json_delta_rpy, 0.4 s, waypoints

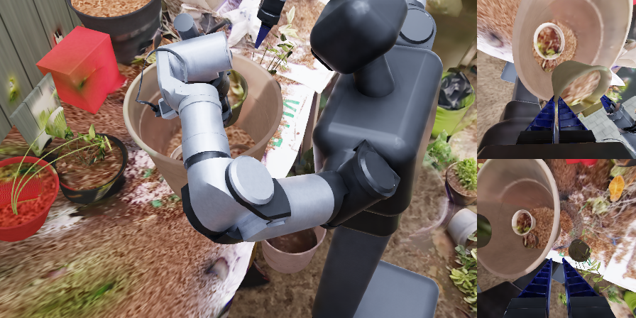R 351 -225 326, 27 38 -88, 29 -91 -30, 22. L 308 84 394, 7 -39 -92, 59 -73 35, 7. Camera -43 785 1269, 24 -55 -80, -92 -40 -1

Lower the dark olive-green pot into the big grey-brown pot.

{"right": {"position": {"x": -0.2, "y": -0.2, "z": -0.2}, "grip": 0.22}, "left": {"position": {"x": 47.0, "y": -104.1, "z": -112.5}, "rotation": {"roll": -0.1, "pitch": 0.3, "yaw": -4.5}, "grip": 0.00}}
